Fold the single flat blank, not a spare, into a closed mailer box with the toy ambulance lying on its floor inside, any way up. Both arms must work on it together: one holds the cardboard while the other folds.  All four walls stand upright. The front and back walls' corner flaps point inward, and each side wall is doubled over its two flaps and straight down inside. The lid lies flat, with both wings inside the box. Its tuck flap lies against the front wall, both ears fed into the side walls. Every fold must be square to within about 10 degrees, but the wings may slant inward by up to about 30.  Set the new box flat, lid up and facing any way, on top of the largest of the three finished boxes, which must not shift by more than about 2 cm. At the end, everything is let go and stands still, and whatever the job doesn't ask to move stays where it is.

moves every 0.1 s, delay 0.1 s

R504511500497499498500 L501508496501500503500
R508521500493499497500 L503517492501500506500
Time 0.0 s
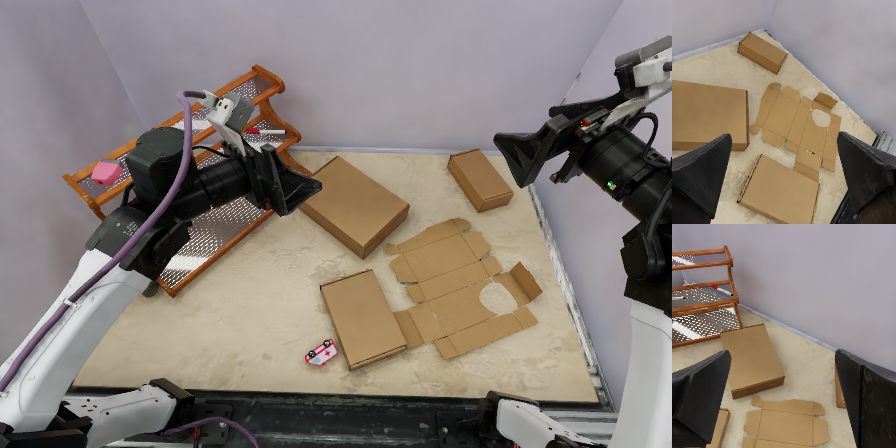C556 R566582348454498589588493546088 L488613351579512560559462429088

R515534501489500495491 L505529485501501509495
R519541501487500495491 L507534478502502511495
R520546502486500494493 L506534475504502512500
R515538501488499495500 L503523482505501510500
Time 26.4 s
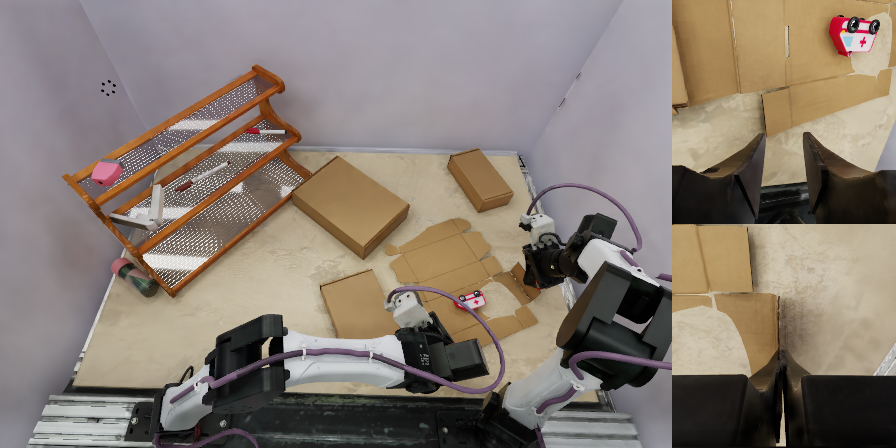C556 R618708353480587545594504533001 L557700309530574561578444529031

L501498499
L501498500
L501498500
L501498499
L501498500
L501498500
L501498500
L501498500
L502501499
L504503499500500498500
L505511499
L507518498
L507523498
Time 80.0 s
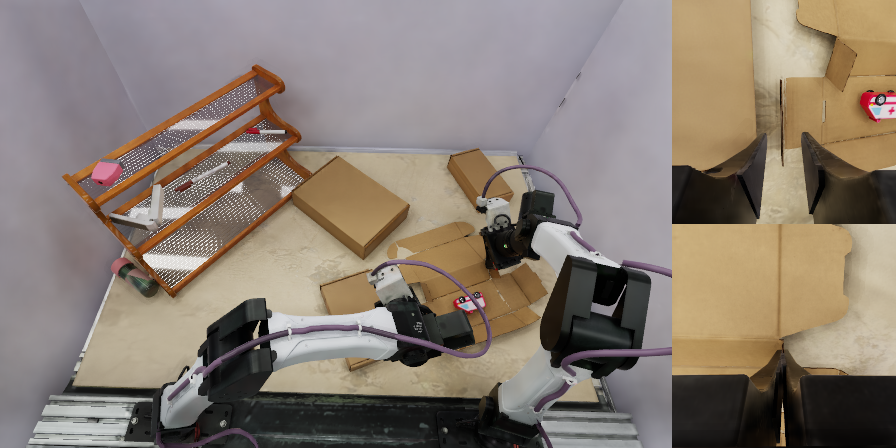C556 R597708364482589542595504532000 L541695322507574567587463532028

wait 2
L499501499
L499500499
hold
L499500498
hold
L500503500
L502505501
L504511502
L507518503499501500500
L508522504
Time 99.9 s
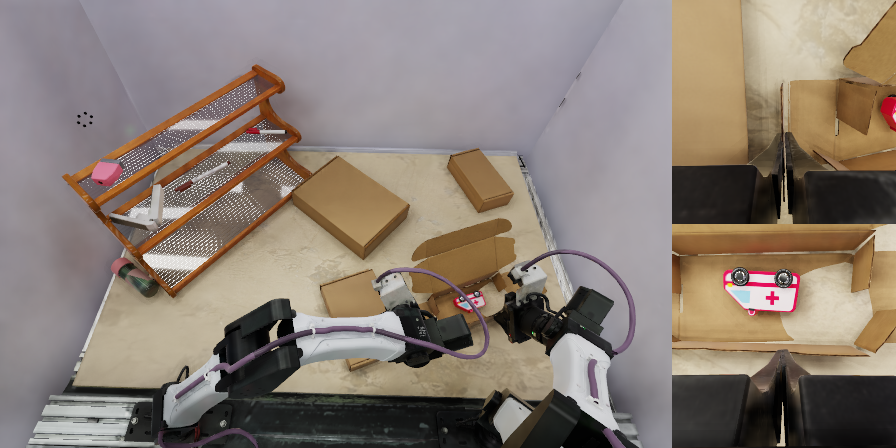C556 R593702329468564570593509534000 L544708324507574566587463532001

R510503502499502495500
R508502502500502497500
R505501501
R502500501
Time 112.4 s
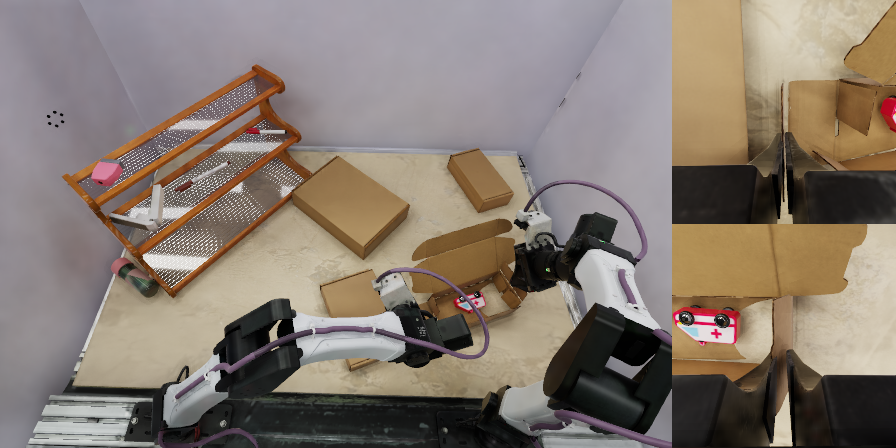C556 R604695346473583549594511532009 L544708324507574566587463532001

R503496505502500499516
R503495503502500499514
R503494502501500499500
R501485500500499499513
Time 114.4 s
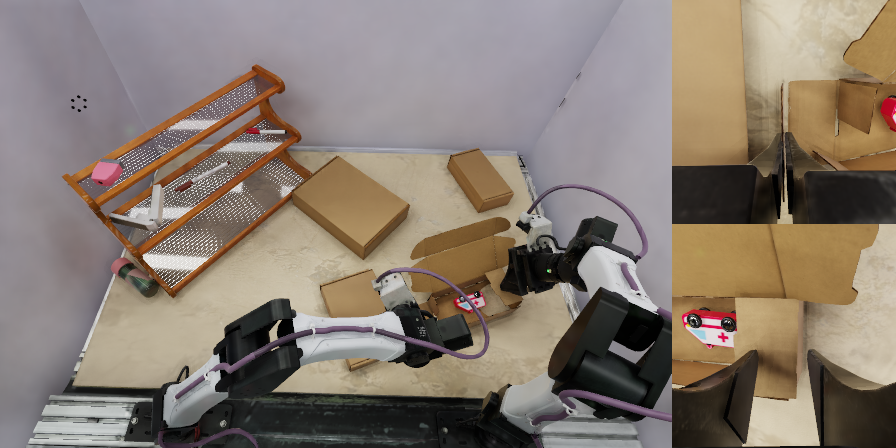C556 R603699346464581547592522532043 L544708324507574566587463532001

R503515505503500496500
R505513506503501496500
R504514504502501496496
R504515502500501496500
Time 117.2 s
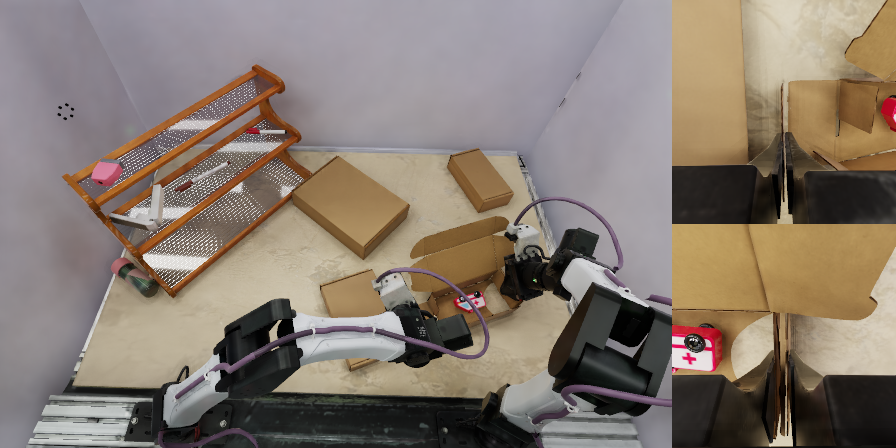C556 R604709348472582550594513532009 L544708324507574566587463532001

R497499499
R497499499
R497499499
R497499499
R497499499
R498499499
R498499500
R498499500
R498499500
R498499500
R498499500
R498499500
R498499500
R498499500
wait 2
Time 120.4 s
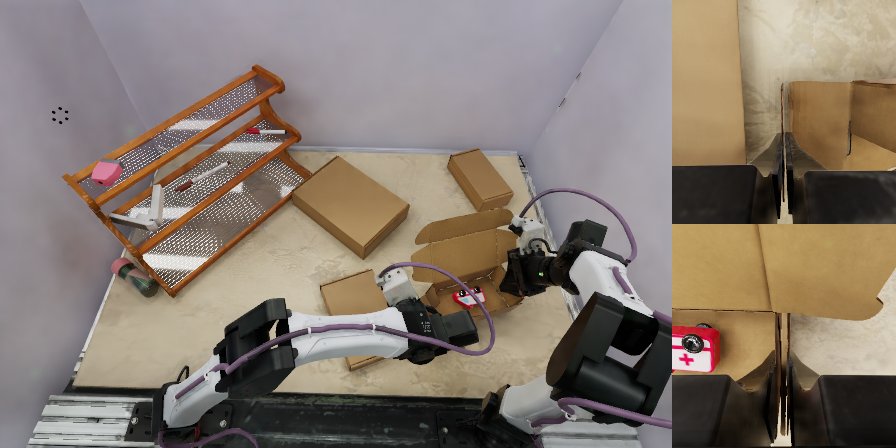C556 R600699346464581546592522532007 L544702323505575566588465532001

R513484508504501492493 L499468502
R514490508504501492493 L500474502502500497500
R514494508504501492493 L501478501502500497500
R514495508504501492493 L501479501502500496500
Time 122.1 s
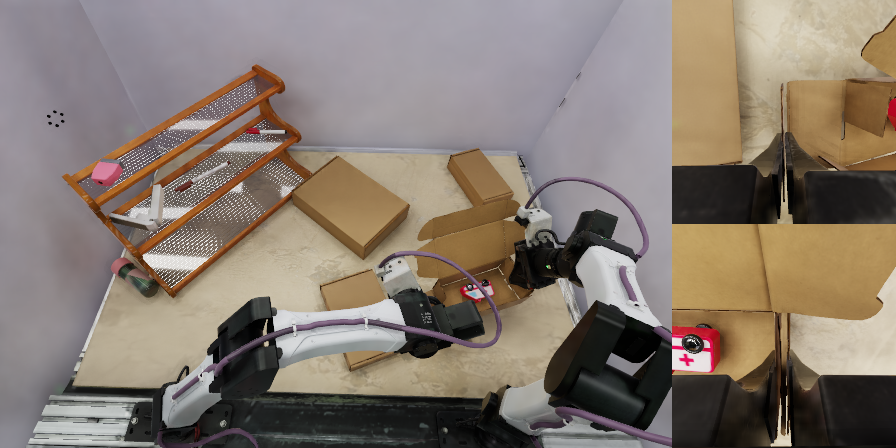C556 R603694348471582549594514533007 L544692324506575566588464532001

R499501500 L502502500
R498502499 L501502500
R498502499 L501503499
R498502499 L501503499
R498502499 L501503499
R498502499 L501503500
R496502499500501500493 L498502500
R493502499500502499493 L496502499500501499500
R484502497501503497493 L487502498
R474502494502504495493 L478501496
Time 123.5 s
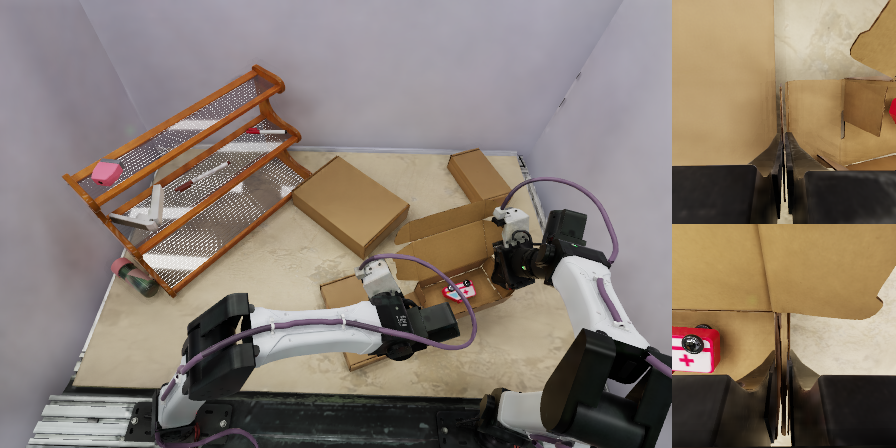C556 R592693347475582551594508533007 L532694323506574567588465531001

R471504489499507499493 L472497496500503497500
R470505488499507500493 L471503494499502498500
R466504487499507500493 L467501494499503498500
R467504487499507500493 L467498494499503498500
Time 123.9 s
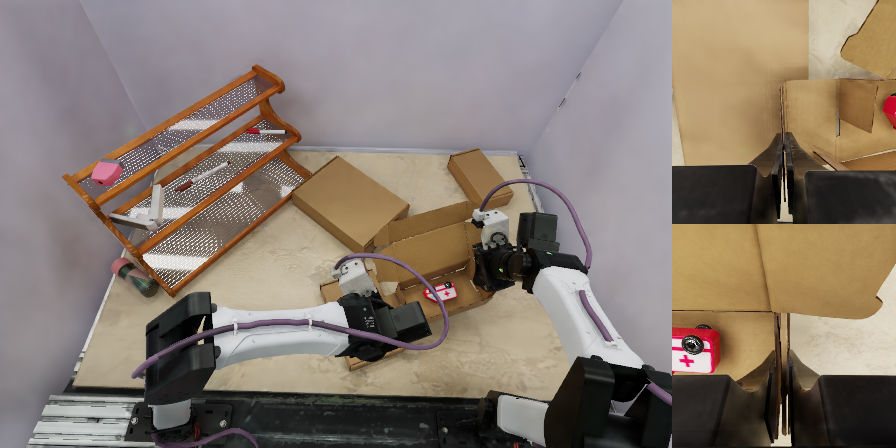C556 R582693346477582552595507531007 L522692323507574567589464530001

R471505489499507500493 L470501495499503498500
R469505489499507500493 L467501494499503499500
R469505489500508499493 L464502494499503499500
R474505490500507499493 L466505493498503500500
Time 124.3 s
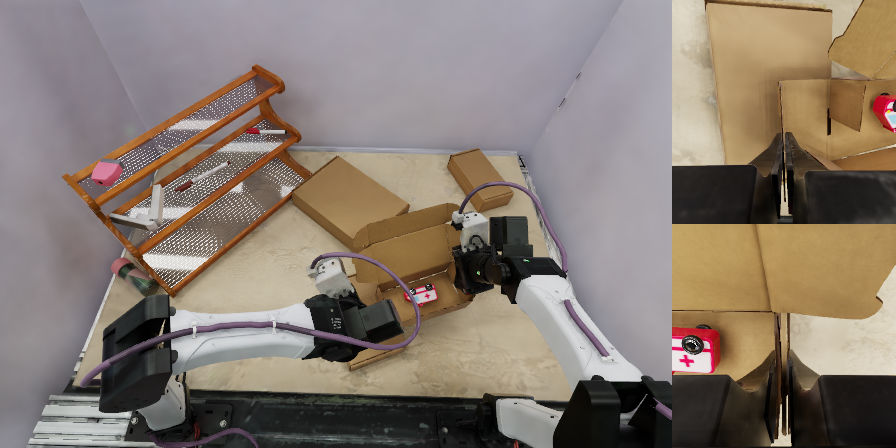C556 R572693345477582552595507530007 L513691322509573567588463529001

R472504489500508499493 L464504493498503501500
R472504490500508499493 L463504494498504501500
R474504491500507499493 L466507494498503501500
R472504491501507499493 L462507493498503501500
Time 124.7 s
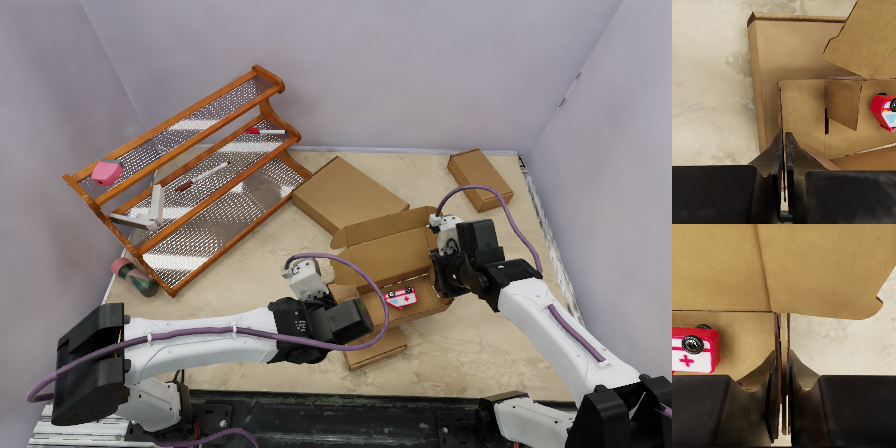C556 R559693342478583552596507529007 L500691321511574567589463527001

R471504492501507499493 L462506493498503501500
R474504494501506498493 L466509494498503502500
R471504495501506498493 L462508494498503502500
R469502496501506498493 L460508494498503502500
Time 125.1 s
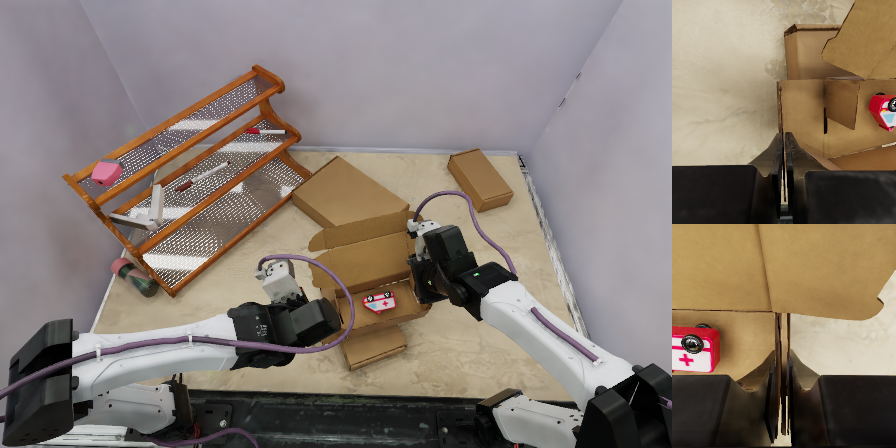C556 R549693340479583552596507527007 L490690320512574567589463525001

R472499497501506499493 L463510494498502503500
R470498497502505499493 L460509494498503503500
R469499496502506499493 L459510493498503504500
R472499496502505499493 L462513492497503504500
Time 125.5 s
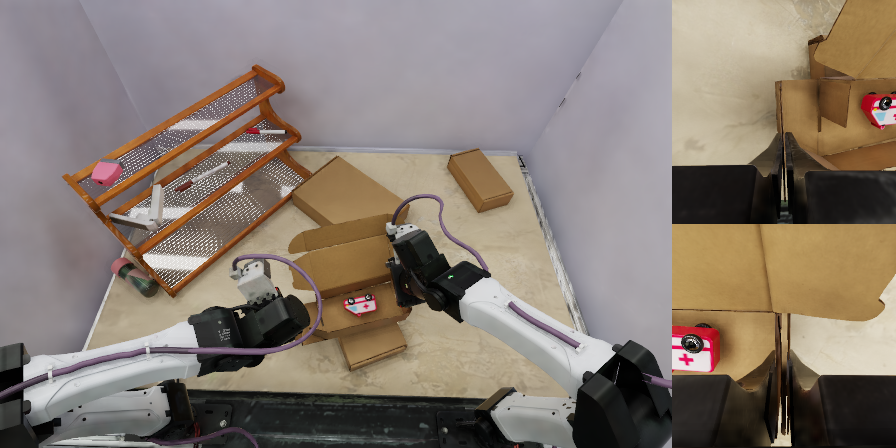C556 R537694338480583552596507525007 L478689320515573567589461523001

R469499496501505499493 L460512491497503504500
R468499495501505499493 L458512491496504504500
R475499497501504498493 L465513492496504504500
R476500495501504498493 L467513491496504504500
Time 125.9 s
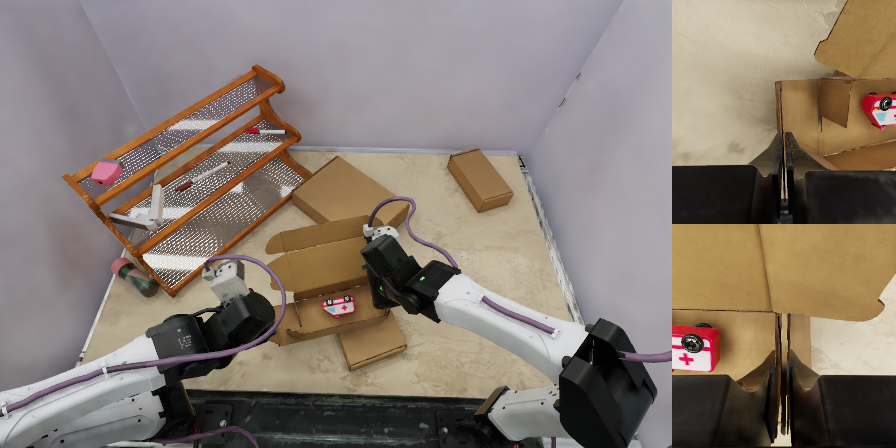C556 R527694337481583553597507525007 L468689319515573567589461522001

R479500494501504498493 L470513491496504504500
R477501494501504497493 L469514490495505504500
R475501493500504497493 L468514489495505503500
R476501493501504497493 L470513489495506502500
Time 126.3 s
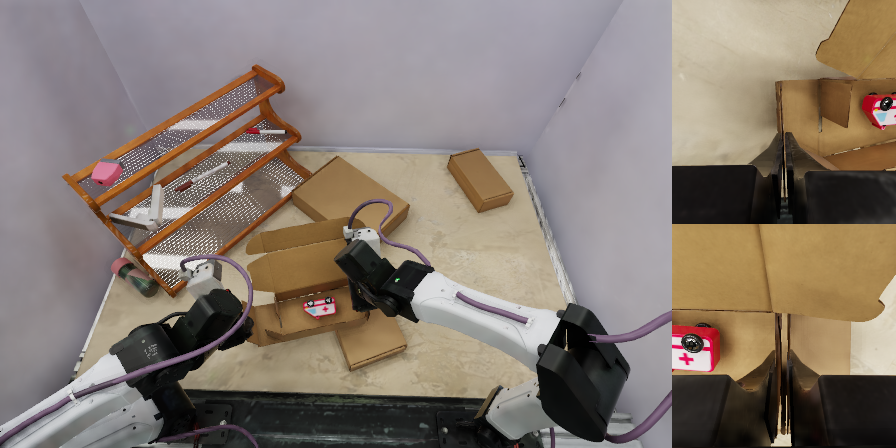C556 R516694336480582553597508524007 L456689319516572567590461521001

R478500493500504496493 L472514489495507502500
R479501493500504496493 L474513489495508502500
R480502493500504495493 L476513489495508502500
R481503492500504496493 L478512490495509501500
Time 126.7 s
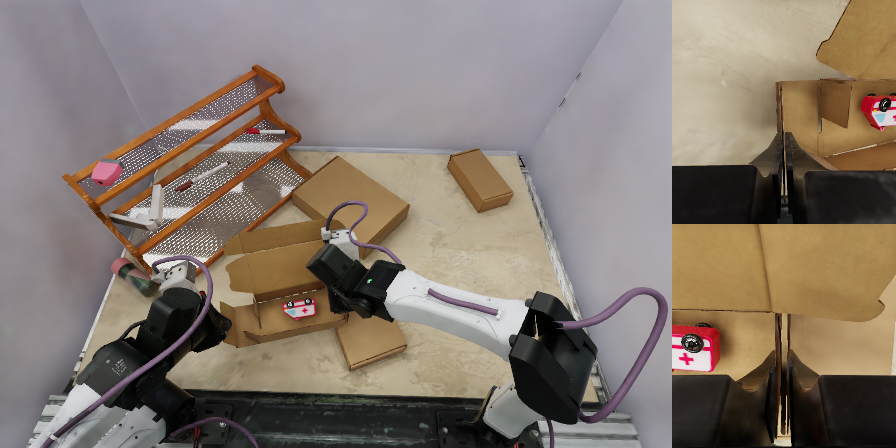C556 R505694335480582553597508523007 L445689318516571568590461520001

R482502493501504496493 L479512491496509500500
R485504494501504495493 L482512493496508499500
R488504495501503495493 L485513494497508499500
R491506495502503494493 L488513495497508498500
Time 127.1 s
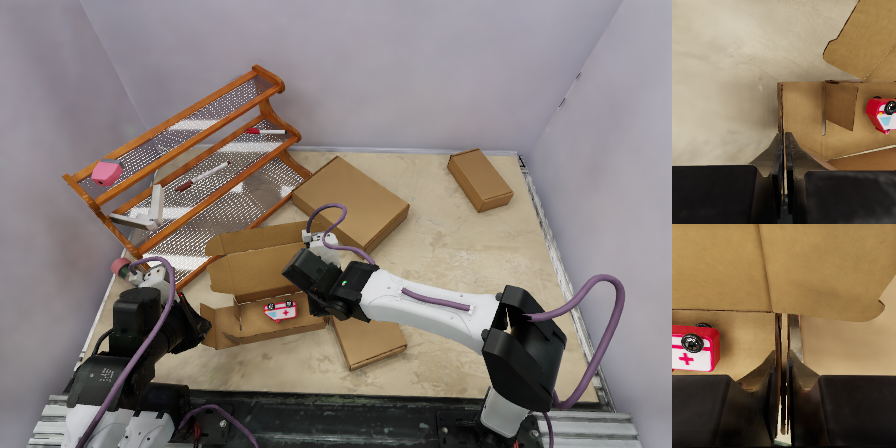C556 R495694333480582553597510522007 L435689317513572568591463521001

R493507496502503494493 L489514496498507498500
R497510497502503494493 L492516497498505497500
R500513498502502495493 L495519499498504497500
R506517499502502495493 L501523500498503496500
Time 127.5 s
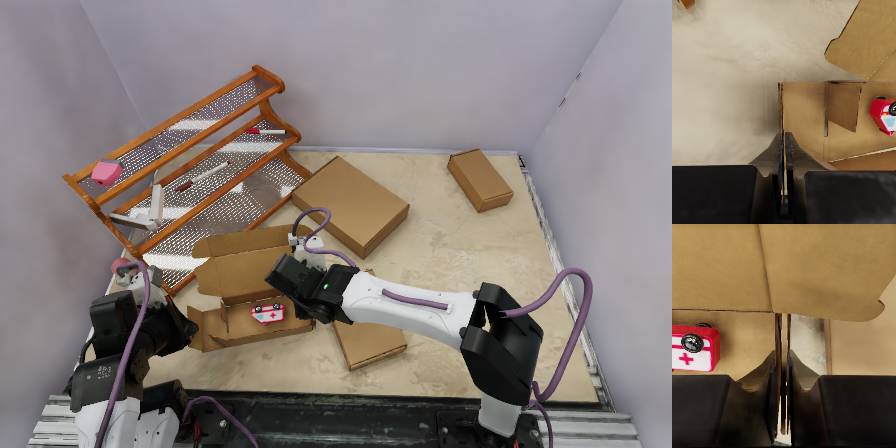C556 R489696332480583553597510521007 L428692317512573568592465521001

R507520501503502495493 L503525501499503496500
R508522502503502495493 L505525502499502496500
R509525502503502496493 L506523502499502496500
R509522502504501496493 L506518502500502496500
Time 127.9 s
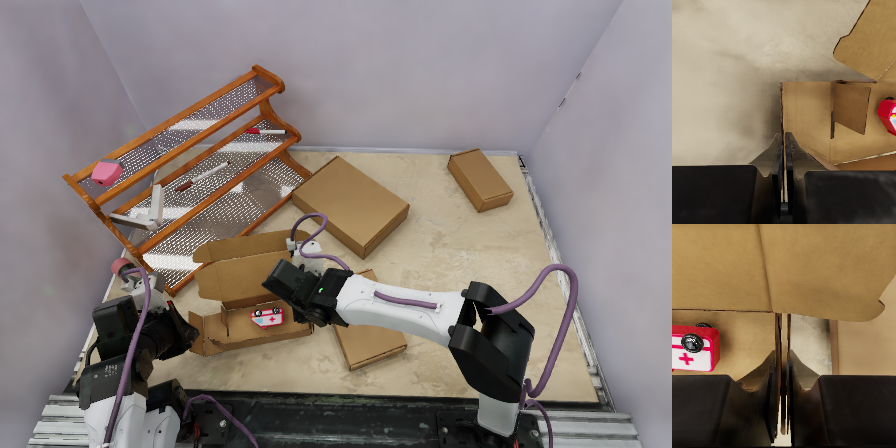C556 R488701331481583552597509520007 L427698316512574566592466521001

R510518503504501496493 L506516502500502496500
R510515503504501496493 L505514502500501496500
R510515503504501496493 L506514502500501496500
R510516502504501495493 L506514501500501496500
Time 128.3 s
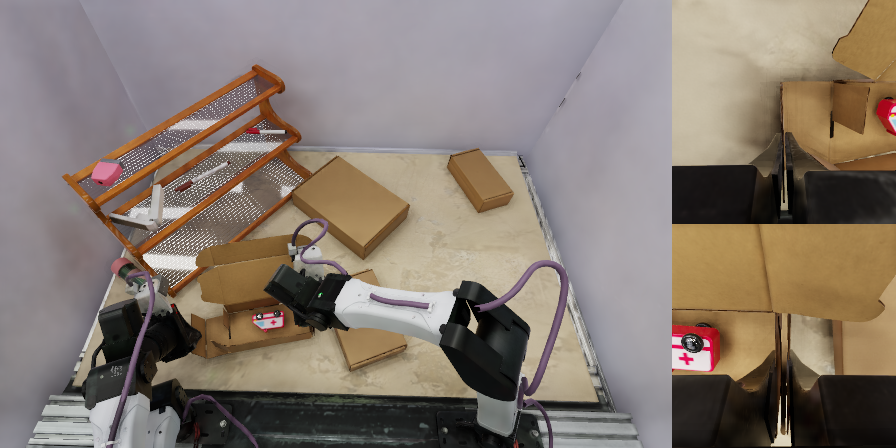C556 R488704331481583552598509520007 L427702316513574566592466520001

R511516502503501495493 L506514501500501496500
R511514502503501495493 L506512501499501496500
R512512502503501495493 L506509501499501495500
R512509502503501495493 L506507501499501496500
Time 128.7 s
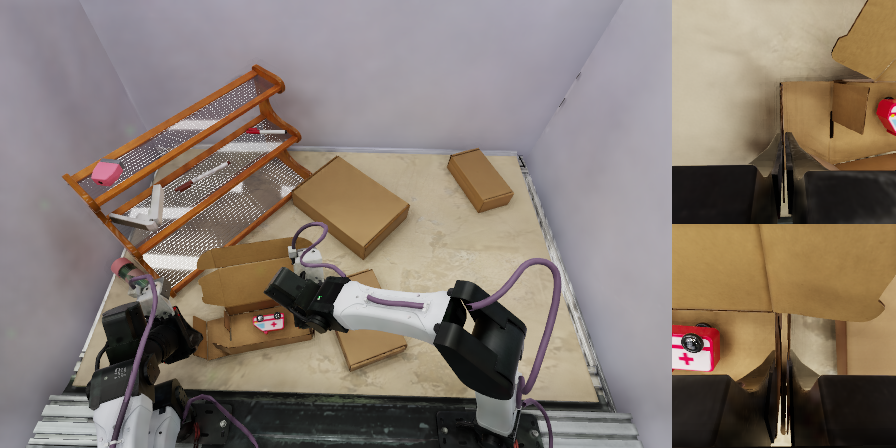C556 R488707331481583552598509520007 L427704316513574566592466520001

R512509502503501495493 L506507501499501496500
R513509502503501494493 L506507500499501495500
R513509502503501494493 L506507500499501495500
R513508502503501494493 L506507500499501495500
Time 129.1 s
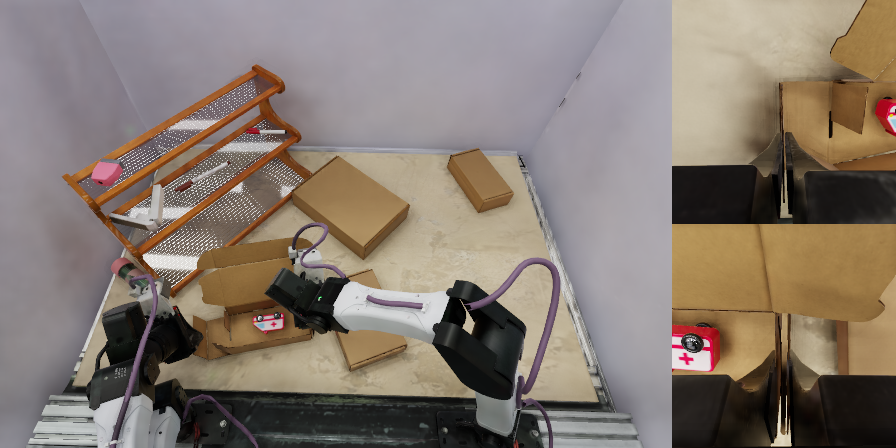C556 R488708331481583552598509520007 L427704316513574566592466520001

R510505502503501495493 L506506500499501496500
R507502502502501497493 L504503500499500497500
R507502501502500497493 L504501499499500497500
R507502501501500497493 L503501499
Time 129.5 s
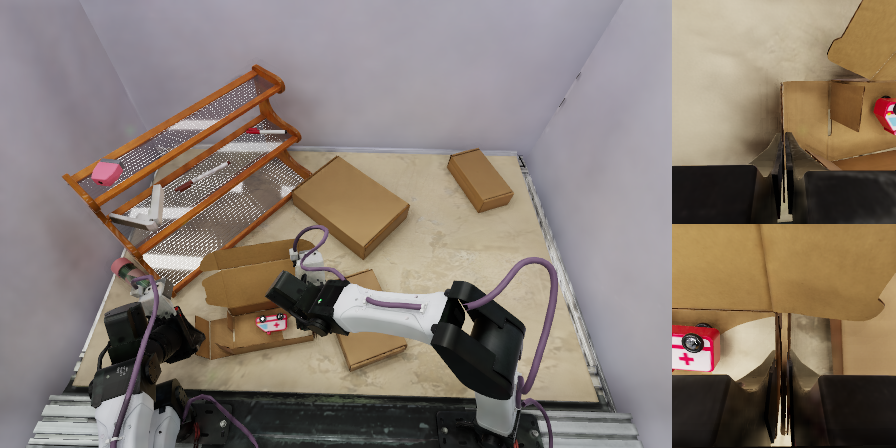C556 R489709331483583554598507519007 L428706317515574566592465519001

R507502501 L503501498
R507502501 L502502498
R506502500 L501502498
R506502499 L500502498
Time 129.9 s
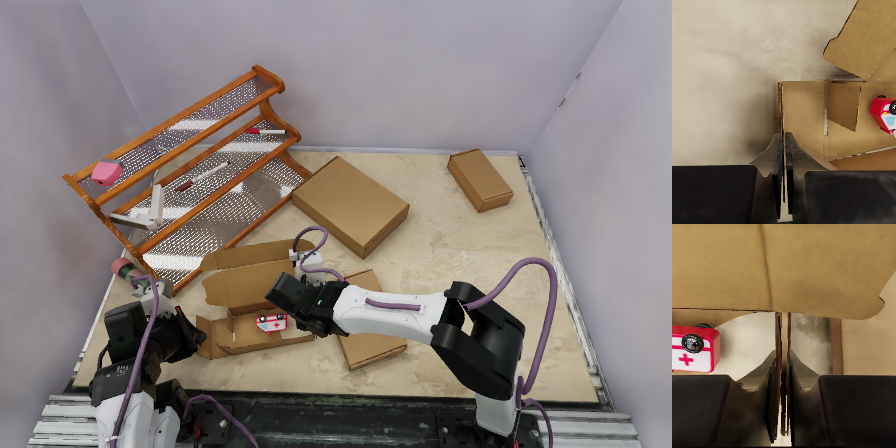C556 R489709331483582555598507519007 L429706317516573566591463519001

R505502499 L500501498
R505502499 L500501498
R505502499 L500501498
R505502499 L500501498
R505502499 L500501498
R505502499 L500501498
R504502499 L500501498
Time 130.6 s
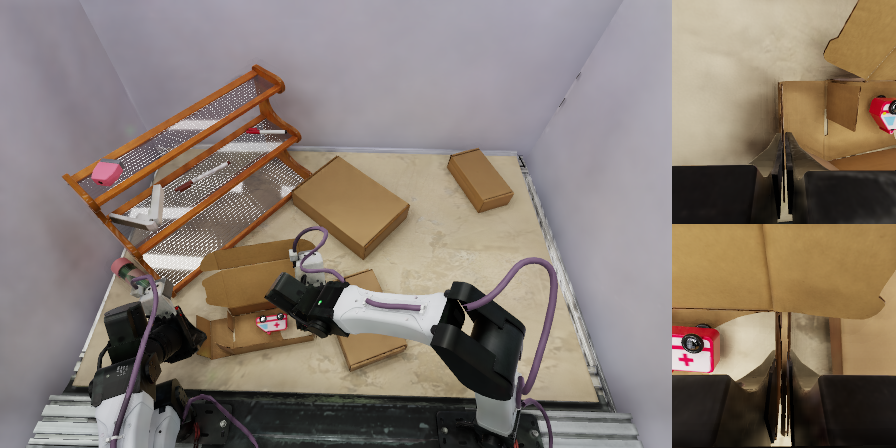C556 R490709331483582555598506520007 L429706317517573566591463519001

R504502499 L500501498
R503501499 L500501498
R503502499
R503501499 L500501498
R503501499
R503501499
R503501499
R503501499
R503501499
R503501499
R503501499
R502501499
R502501499 L499501499499500501514
R502501499 L499501500500500501508
R502501499 L499501500500500501507
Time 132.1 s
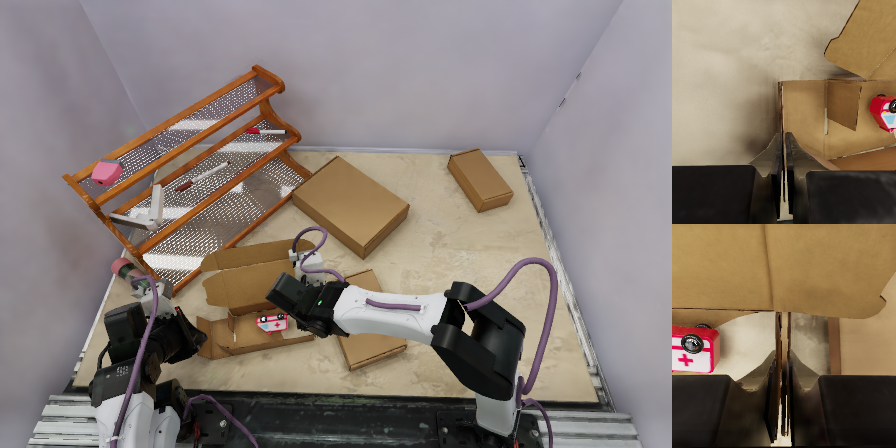C556 R490708331484582555598505521007 L429706316517574565590462519007

R501501499 L497497505503500502500
L497496508504500502500
L497495508504500502500
L497495508504500502500
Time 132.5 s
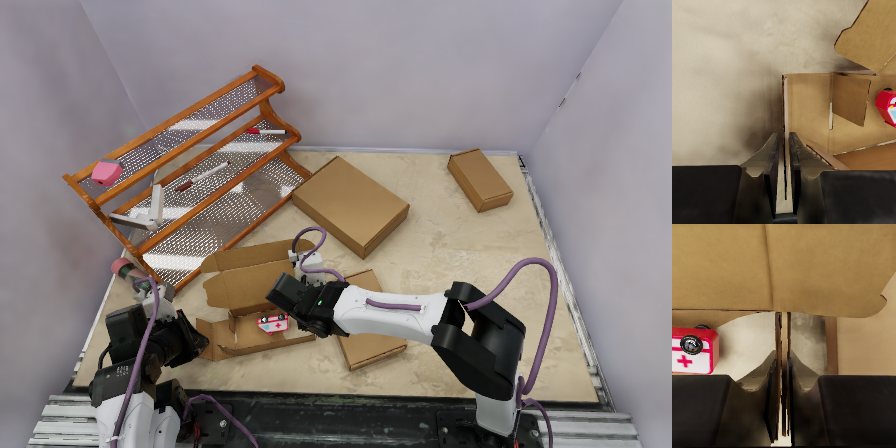C556 R490708331484582555598505521007 L429707314517576563590462521007

L497495507504500502518
L498496506503500501518
L499499502501500500514
L500501498499499500500
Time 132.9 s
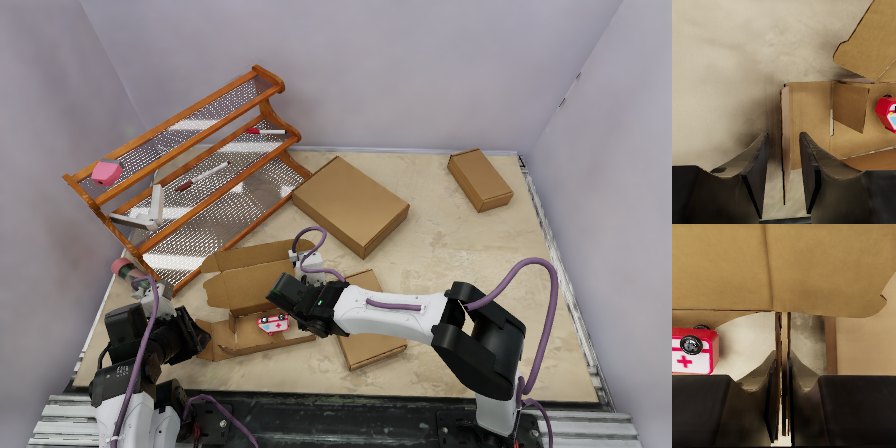C556 R490708331484582555598504521007 L429706316516574565591463520025

L502504487496498502500
L504506477494497503500
L504506468494495506500
L503508470493495504500
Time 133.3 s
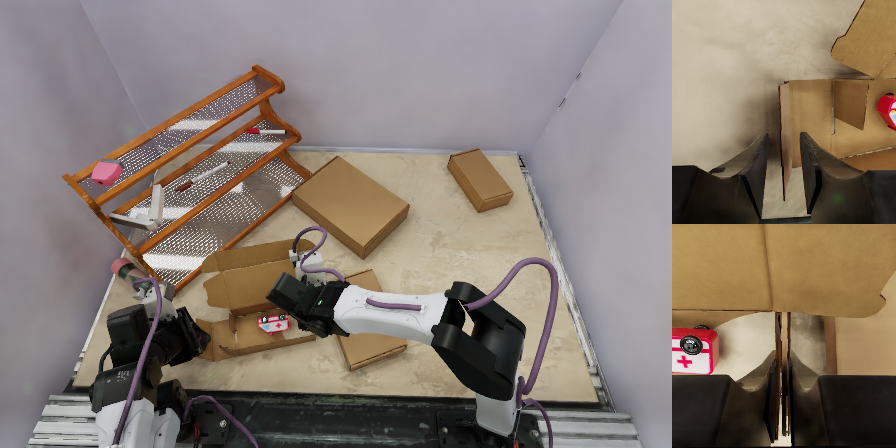C556 R490709331485582555598505521007 L429706315514574566592466519026

L501509476492495501500
L499511481490494499500
L498508487491495498500
L499505490493496498500
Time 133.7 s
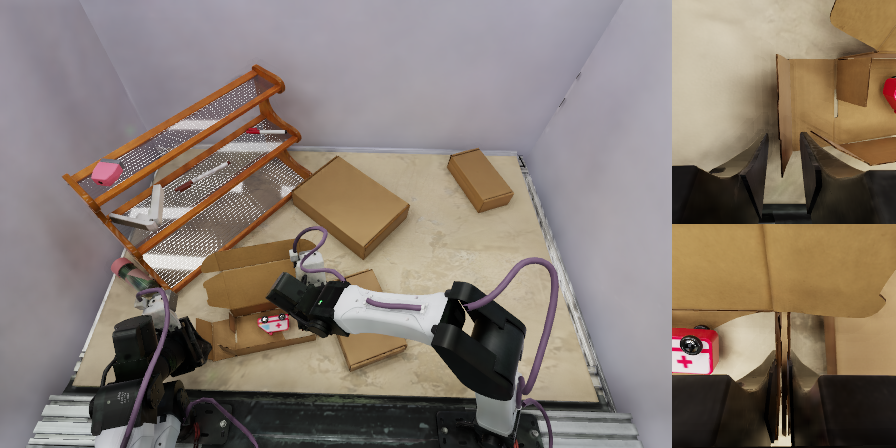C556 R491709331485582555598505520007 L430706310510575566593470520026

L500504492495497498500
L501502494496498499500
L500500497
L500498499
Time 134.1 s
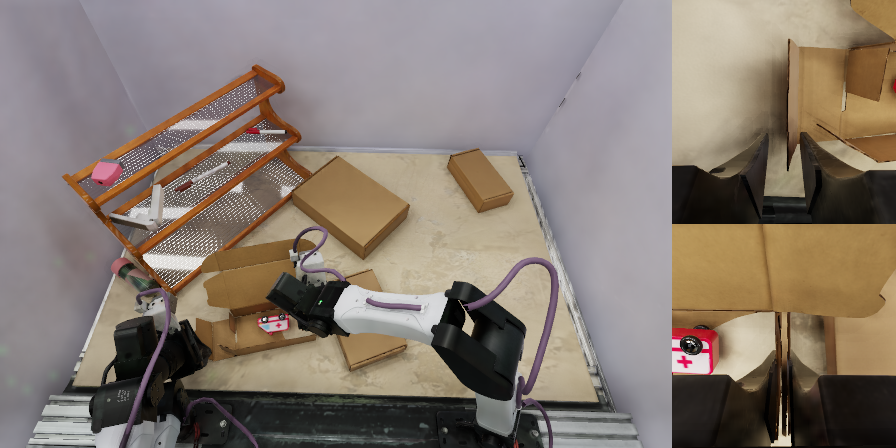C556 R491709331485582555598505520007 L430708308510578562592470524026

L500497500
L500497501
L500496502
L500496502
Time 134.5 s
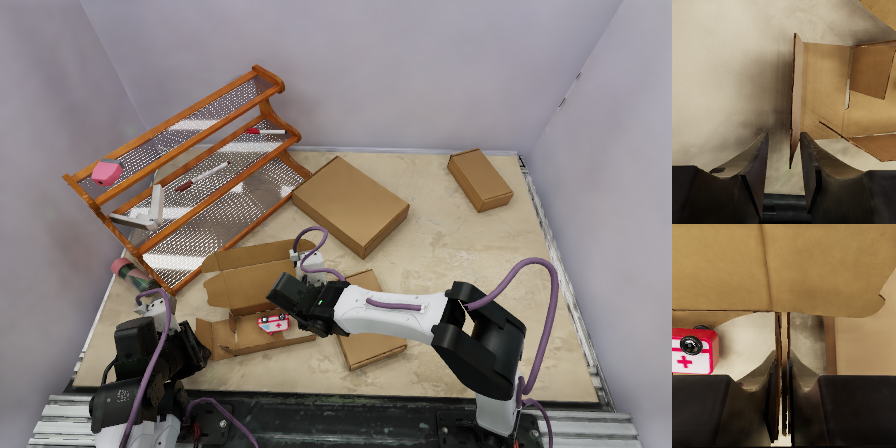C556 R491709331485582555598505520007 L429708308509579561592470526026

L500497502
L500499502
hold
hold
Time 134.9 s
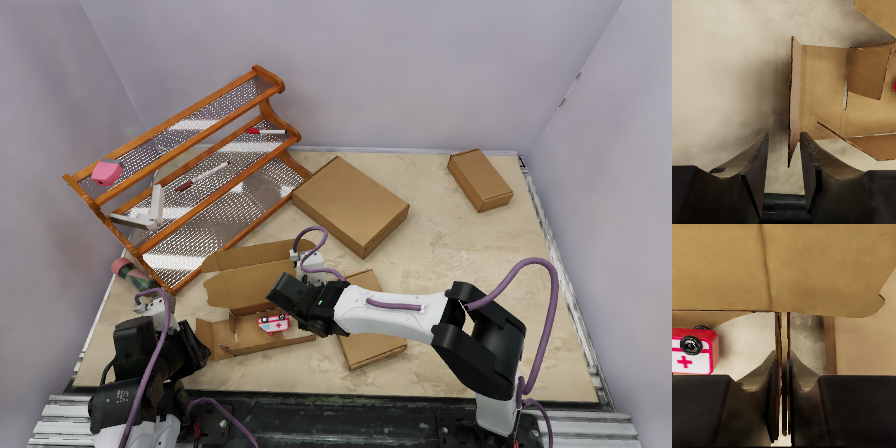C556 R491709331485582555598505520007 L429707308509578562592470525026

hold
hold
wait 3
L501500498498501500500
L503500496495501500500
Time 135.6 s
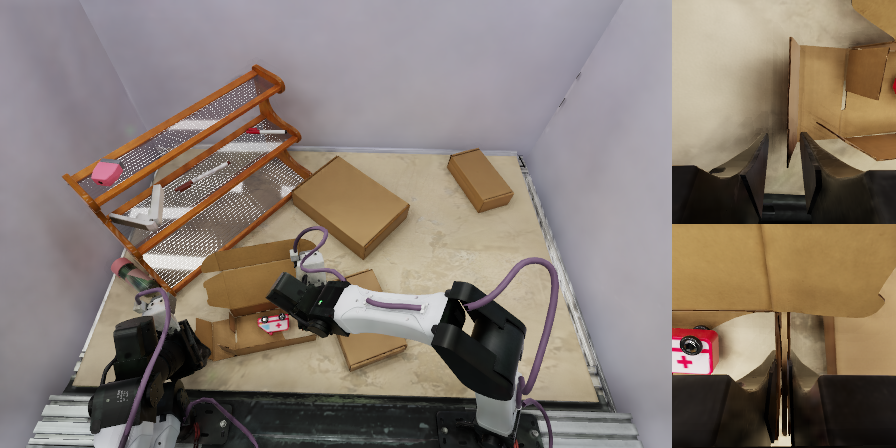C556 R491709331485582555598505520007 L430707308509578562592470525026

L506499493491503502509
L509497493489503504509
L508497495491502506524
L505498498493498508518
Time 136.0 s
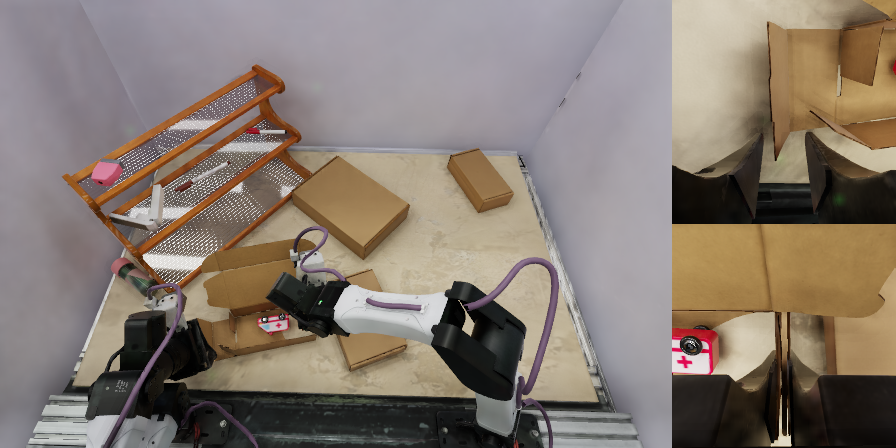C556 R491709331485582555598505520007 L433707306512584554595474519037

L501499502496496507518
L499497504499495505505
L496496510501495503500
L495495515503495501500
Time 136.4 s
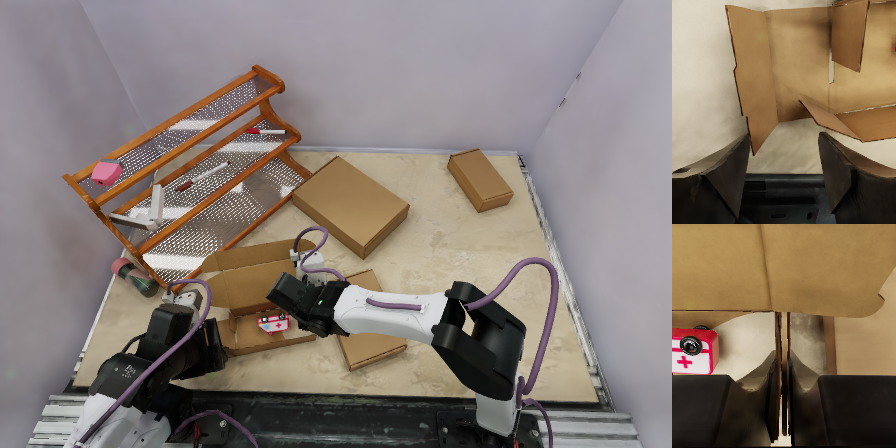C556 R491709331485582555598505520007 L436708305509588547597481516056

L495495517503496501500
L495496518503497501500
L496495517503498500500
L497495513503499500500
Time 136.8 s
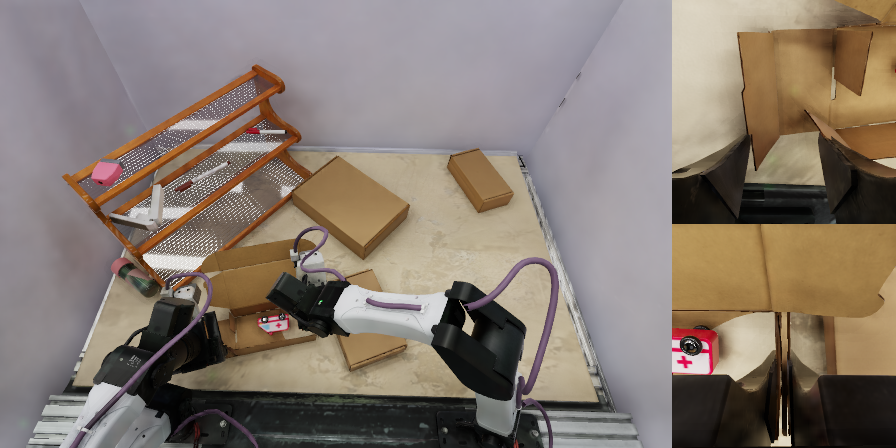C556 R491709331485582555598505520007 L435708309507588548596482520056

L499495512503500500511
L501495511502501500511
L502496512502501500508
L502496510501500500500
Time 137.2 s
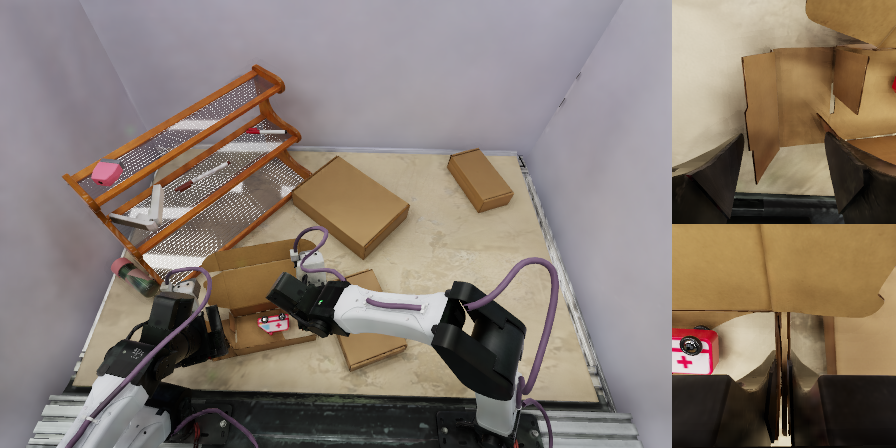C556 R491709331485582555598505520007 L434708311506587548596482521067

L501497509501500500500
L500496507
L500496505
L500495503
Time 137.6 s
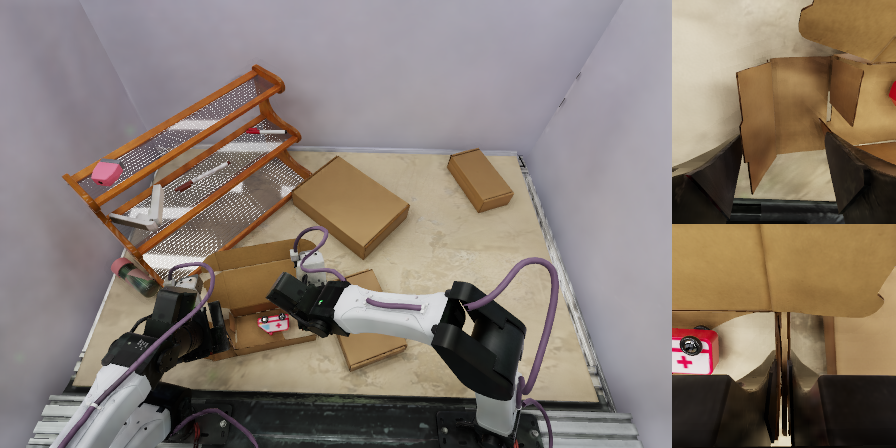C556 R491709331485582555598505520007 L435708313505588547596483521067

L499495503
L499496502
L499496502
L500497501
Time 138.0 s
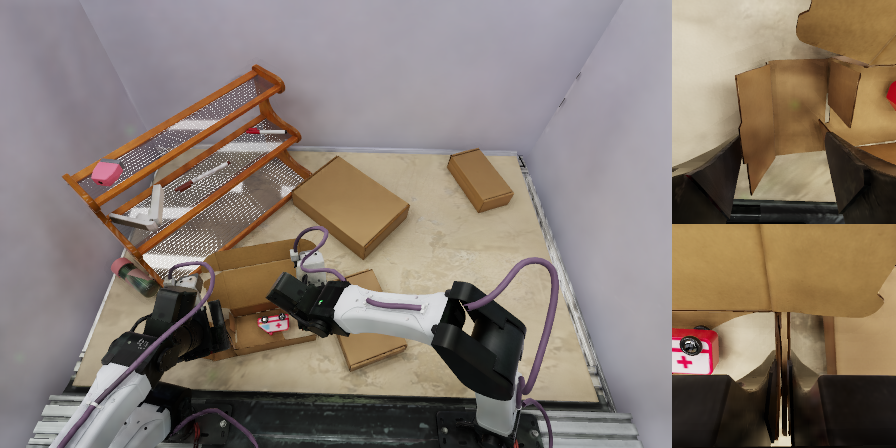C556 R491709331485582555598505520007 L435708314505588548596483521067

L500497501
hold
hold
L499501498
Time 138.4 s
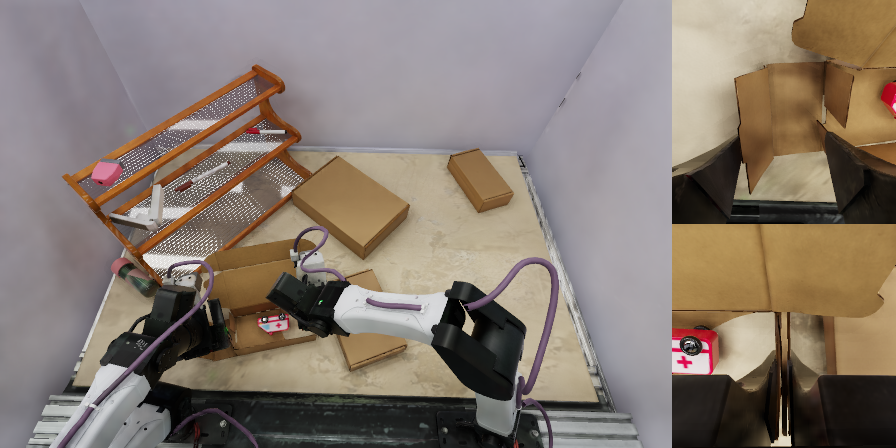C556 R491709331485582555598505520007 L435707314506587549596482521067

L499501498
L499501498
L499502498
L499502498
L499502498
L500502498499500500506
L500502498499500500506
L501501499499500500511
L501501499499500500507
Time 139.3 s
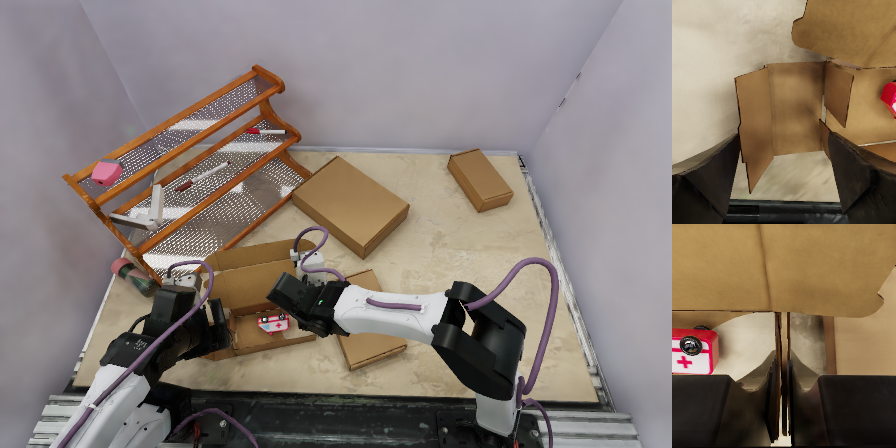C556 R491709331485582555598505520007 L435707314506587549596482521072

L501501499499500500506
hold
L501501500500501499500
L502501500500502499500
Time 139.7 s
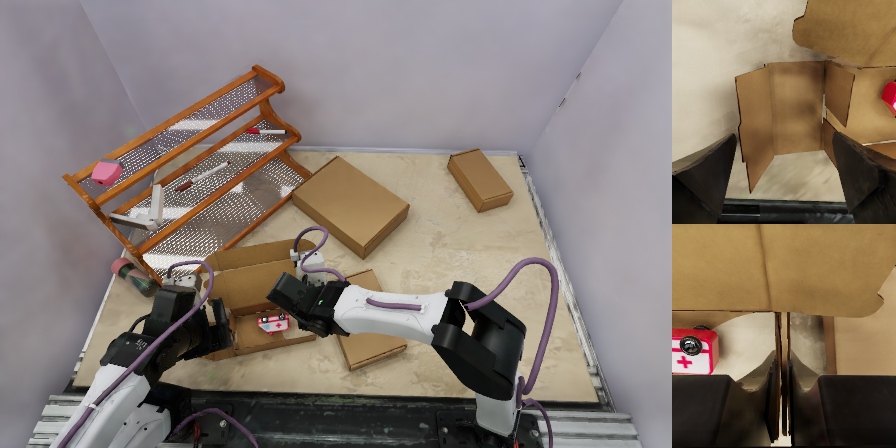C556 R491709331485582555598505520007 L435707314506587549596482521080

L499500500503503496485
L497499501506504493485
L493499502509503491470
L492501501511504490481
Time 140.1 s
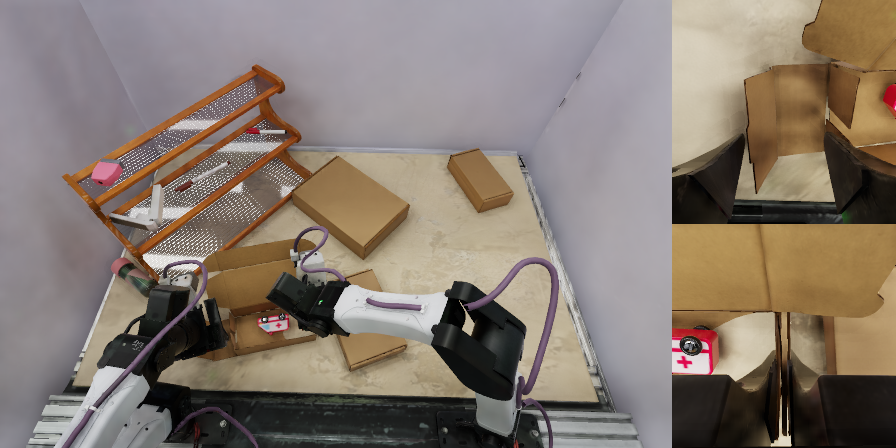C556 R491709331485582555598505520007 L433706315507586551595480522063

L493504500509505490470
L494505500508505490483
L499505500506505492488
L503504501505506494500
